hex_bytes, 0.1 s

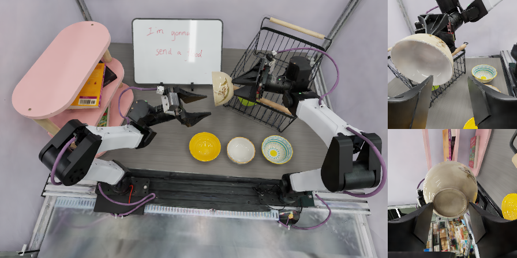R 144 601 478, -93 13 34, 15 99 3, 60. L 37 616 409, 95 -29 15, 21 17 -96, 53. Camera 887, 0 89 46, 100 0 0

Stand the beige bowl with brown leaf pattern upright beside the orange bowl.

8028007FC80D8087FEC7C7FB8018008008008005FF
